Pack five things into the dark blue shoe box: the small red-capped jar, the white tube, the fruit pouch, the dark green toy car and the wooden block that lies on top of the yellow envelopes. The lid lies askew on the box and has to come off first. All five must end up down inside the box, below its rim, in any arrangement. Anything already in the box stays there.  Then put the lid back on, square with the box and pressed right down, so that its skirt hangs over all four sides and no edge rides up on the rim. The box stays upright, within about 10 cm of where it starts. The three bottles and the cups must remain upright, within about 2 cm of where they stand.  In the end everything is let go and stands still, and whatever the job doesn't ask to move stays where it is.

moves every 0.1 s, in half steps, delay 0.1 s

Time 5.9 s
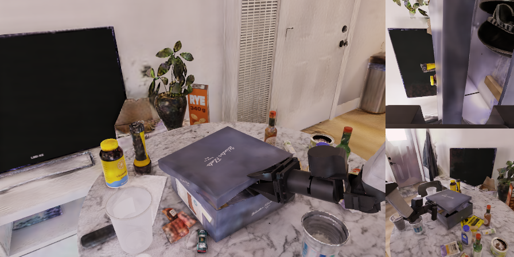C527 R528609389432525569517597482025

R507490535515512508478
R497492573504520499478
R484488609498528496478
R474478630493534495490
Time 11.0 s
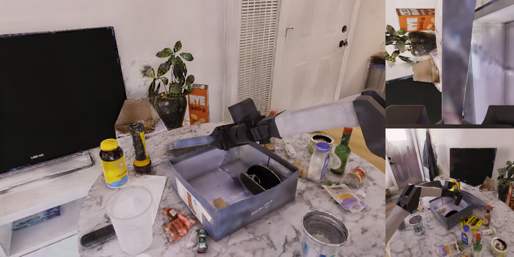C527 R509612448464551578515586451022

R514548496487500494539
R511546495487500494536
R511540495489500493515
R523520503501520490500
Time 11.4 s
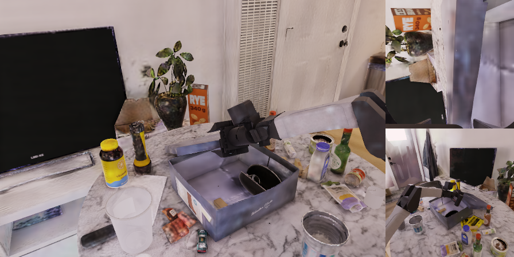C527 R509615447464553577516584449062

R534496512514540486500
R529480504524548485500
R519474492526546485500
R492474467523532487500
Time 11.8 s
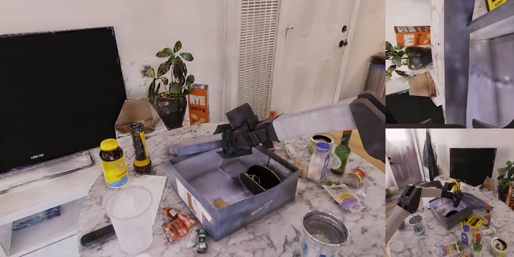C527 R514616450479552583513585449061

R476478455519520490500
R484482470513514494500
R498490486509510495500
R510494501508510497500
